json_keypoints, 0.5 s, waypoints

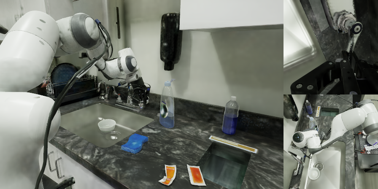R 764 126 60, 21 -26 -94, 87 -39 30, 11. Camera -113 -431 422, 80 53 -28, 55 -84 -1
{"arm": {"points": [738.8, 156.7, 173.5, 750.9, 131.7, 55.7, 777.9, 119.5, 65.2]}}

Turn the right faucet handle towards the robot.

{"arm": {"points": [737.9, 159.1, 173.4, 753.8, 131.1, 57.4, 770.8, 122.5, 63.5]}}
